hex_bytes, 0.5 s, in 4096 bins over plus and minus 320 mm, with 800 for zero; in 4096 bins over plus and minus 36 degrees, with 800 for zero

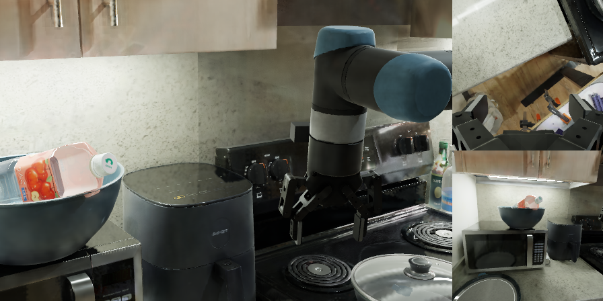R 150 315 778, -2 100 8, 99 1 15, 85. Camera 648, 0 23 97, 100 0 0

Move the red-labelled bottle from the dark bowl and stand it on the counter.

9366047AD953BC4544002
